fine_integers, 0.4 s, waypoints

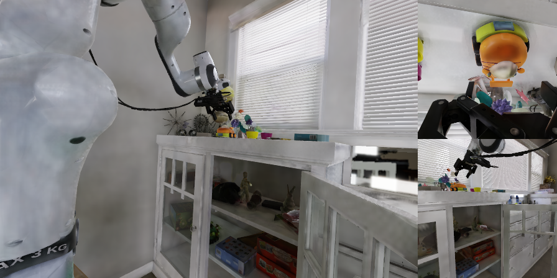R 736 91 485, 69 -1 -72, 1 100 0, 88. Camera -65 -345 373, 84 55 0, 54 -84 6
73557,9056,48495,176,23804,-30,8820

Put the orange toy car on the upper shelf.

76716,8945,42560,132,23762,62,8820
